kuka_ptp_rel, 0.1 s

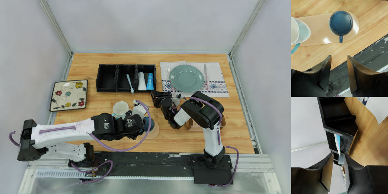R joints 43 116 35 65 27 101, 373 -20 65, 93 25 -26, -27 -1 -96, 21. L joints -76 64 54 -47 -26 -34, 116 68 167, 53 -37 -77, -57 -82 0, 35. Camera -172 10 947, 51 2 -86, 2 -100 -1

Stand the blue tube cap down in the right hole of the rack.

R: PTP_REL {A1 -0.06, A2 0.65, A3 0.78, A4 -0.05, A5 0.06, A6 0.00}
R: GRIP(20.7)
L: GRIP(34.9)
